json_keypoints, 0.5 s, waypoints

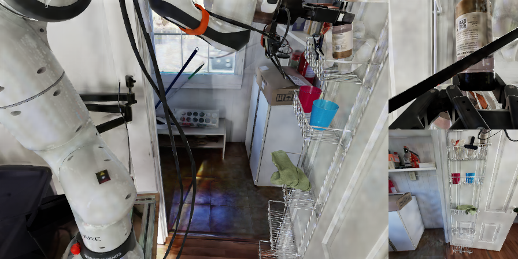R 591 252 587, 96 -25 -12, 25 97 -2, 45. Camera 179 -369 669, 6 84 -54, 100 -7 1
{"arm": {"points": [475.6, 282.2, 601.6, 582.7, 220.6, 587.9, 598.9, 283.3, 586.3]}}

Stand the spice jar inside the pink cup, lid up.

{"arm": {"points": [347.5, 312.4, 555.1, 456.1, 272.6, 589.1, 462.1, 295.9, 589.0]}}
